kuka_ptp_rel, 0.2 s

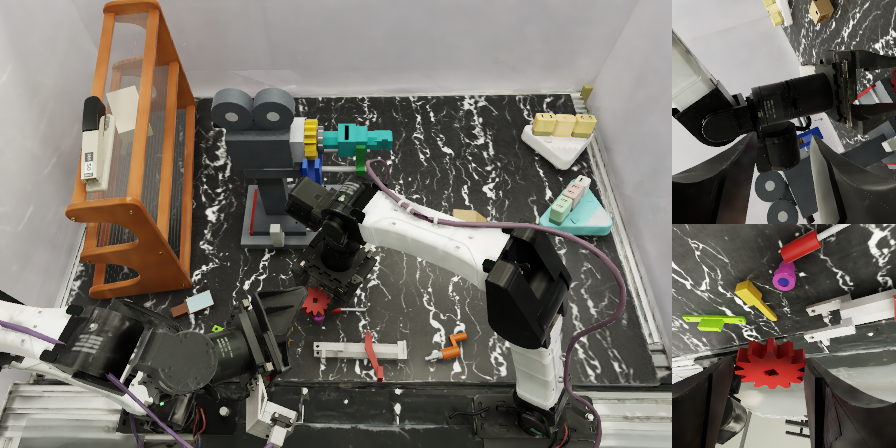R joints 57 111 96 -67 -8 88, 173 61 116, -3 19 -98, -52 -84 -14, 54. L joints -103 40 55 -44 -37 78, 79 77 302, 42 -82 -40, -9 40 -91, 39. Camera -172 -4 921, 52 4 -85, 2 -100 -4

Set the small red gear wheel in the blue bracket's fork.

R: PTP_REL {A1 -0.69, A2 -4.75, A3 -3.33, A4 0.53, A5 -3.12, A6 -4.18}
R: GRIP(12.5)
L: PTP_REL {A1 -2.27, A2 -0.27, A3 -2.53, A4 0.57, A5 2.31, A6 -3.28}
L: GRIP(38.4)
